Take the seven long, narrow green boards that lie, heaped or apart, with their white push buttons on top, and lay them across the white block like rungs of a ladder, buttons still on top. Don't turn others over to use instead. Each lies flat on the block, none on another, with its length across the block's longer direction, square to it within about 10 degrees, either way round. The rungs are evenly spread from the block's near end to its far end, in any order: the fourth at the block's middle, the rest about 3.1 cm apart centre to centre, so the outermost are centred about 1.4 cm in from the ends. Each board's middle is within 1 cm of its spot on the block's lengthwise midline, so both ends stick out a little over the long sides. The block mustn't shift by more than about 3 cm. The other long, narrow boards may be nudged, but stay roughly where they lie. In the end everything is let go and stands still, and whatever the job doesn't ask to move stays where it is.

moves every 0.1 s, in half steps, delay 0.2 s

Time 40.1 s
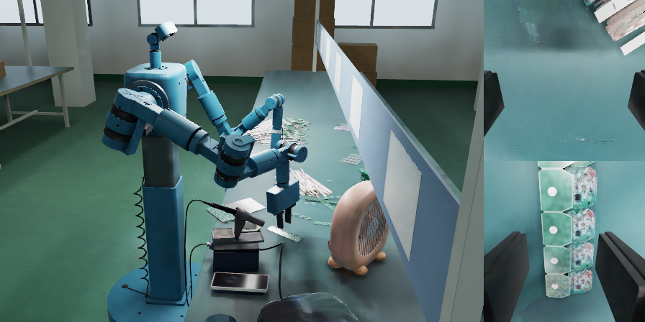C520 R535703640506600507567491573038e486625575 L537696798496600501489501401072e485670810

R496530499e493516499
R497506500
hold
hold
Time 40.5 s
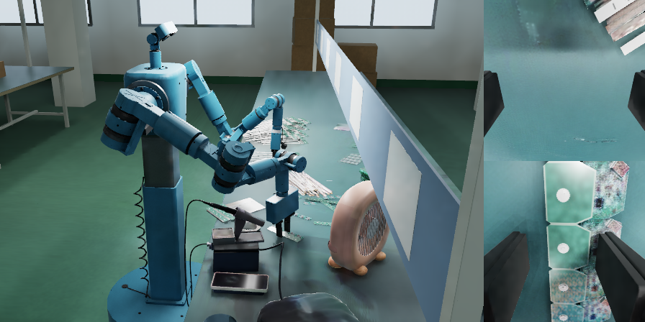C520 R535711640506600507568491573038e485629576 L537696798496600501489501401072e485670810

hold
R502504501e498502499
R505510504e497506503
R503510505e499506504
R500506503e498502499
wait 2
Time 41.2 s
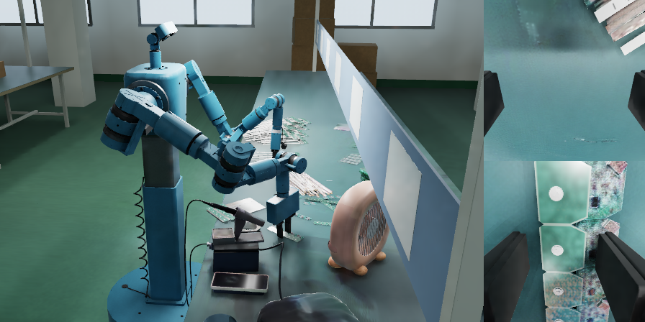C520 R536712640506600507568491573038e485629577 L537696798496600501489501401072e485670810

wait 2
R500500500503500500495
R500500500503500500495
R498500499500500500491
R500500500500500500491
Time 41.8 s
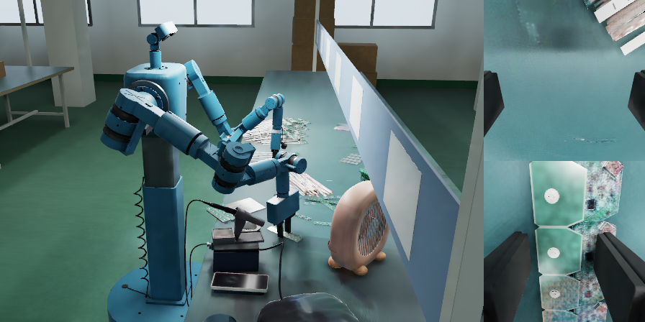C520 R536712641506600508567490573035e485629577 L537696798496600501489501401072e485670810

R502500501500500500491
R500500500500500500491
R500498500500500500491
R500500500500500500491
